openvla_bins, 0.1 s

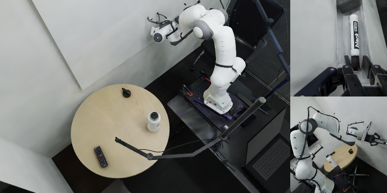R 177 -570 1799, 25 -45 86, 52 81 27, 26. Camera 1582, 0 -46 -89

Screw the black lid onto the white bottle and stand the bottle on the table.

127 131 120 128 128 128 77
